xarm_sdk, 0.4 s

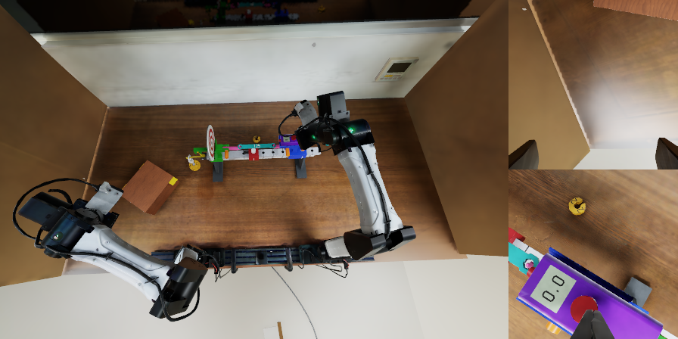R 389 -135 304, 49 29 -82, 51 -86 0, 0. L 140 496 292, 26 47 -84, -35 -77 -54, 62. Camera 40 22 909, 35 0 -94, -3 -100 -1
right.set_servo_cartesian([389.1, -135.3, 304.2, 179.9, -34.6, 30.7])
right.set_gripper_position(0)
left.set_servo_cartesian([140.4, 496.0, 291.9, -147.5, -2.0, -25.8])
left.set_gripper_position(570)

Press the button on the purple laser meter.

right.set_servo_cartesian([389.2, -133.7, 304.9, 180.5, -34.9, 30.4])
left.set_servo_cartesian([140.4, 496.0, 291.9, -147.6, -2.0, -25.8])
left.set_gripper_position(578)
